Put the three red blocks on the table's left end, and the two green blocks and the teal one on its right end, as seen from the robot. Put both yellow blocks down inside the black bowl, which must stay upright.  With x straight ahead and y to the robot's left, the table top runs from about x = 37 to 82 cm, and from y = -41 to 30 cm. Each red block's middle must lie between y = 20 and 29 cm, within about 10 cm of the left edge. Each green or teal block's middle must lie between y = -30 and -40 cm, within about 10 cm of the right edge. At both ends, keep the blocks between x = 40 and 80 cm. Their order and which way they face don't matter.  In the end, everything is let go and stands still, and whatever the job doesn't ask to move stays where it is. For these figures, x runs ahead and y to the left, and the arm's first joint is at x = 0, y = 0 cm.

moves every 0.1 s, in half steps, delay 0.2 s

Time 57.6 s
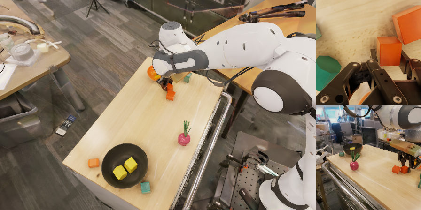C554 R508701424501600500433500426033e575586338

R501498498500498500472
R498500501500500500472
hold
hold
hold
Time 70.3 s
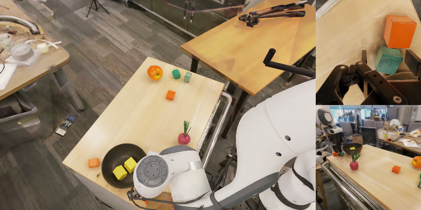C554 R487701302493599513411500453057e588569303

R497500497500500500460
R496498499500500500467
R498498501500500500467
R498498501500500500467
hold
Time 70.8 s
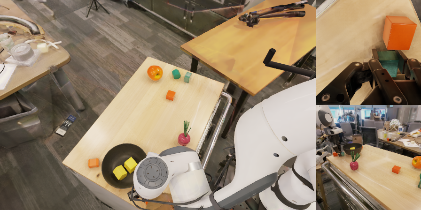C554 R487701302493599513411500454032e588569303

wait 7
R514478502
R526458505
R548414520
R572374533
R590350557499496498490
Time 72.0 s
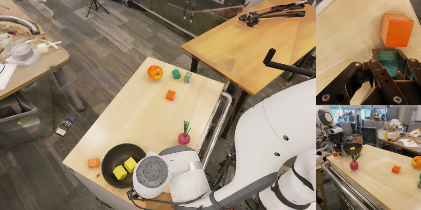C554 R486699302493599514411500454032e590568303

R601340575498494499490
R606356600496492499490
R609374613496490501490
R607400625494490500490
R604420628492488500490
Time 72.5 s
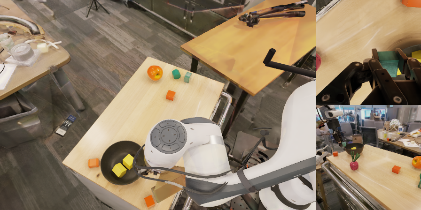C554 R496674317493598516412501453032e611564301

R601440631492488500490
R599452633490486499490
R596466634492486500490
R596476636492486500490
R593488637494486498490
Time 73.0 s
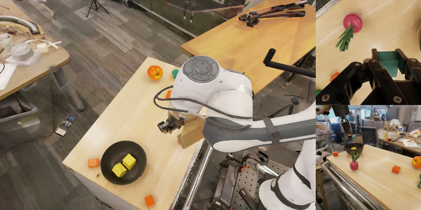C554 R512659346492598516414501448032e628564302

R593496639494486498490
R590504643496486499490
R585508645496486499490
R579516650498486499490
R572526654500486500490
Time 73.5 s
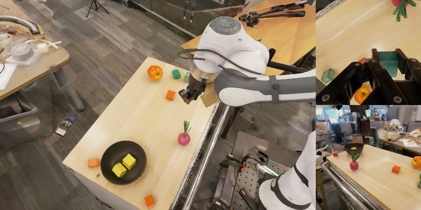C554 R529657375492599513417500444032e632564303

R567542655500486500490
R563556656500486500490
R558574650500486500490
R551588646498488501490
R535610629498490501490
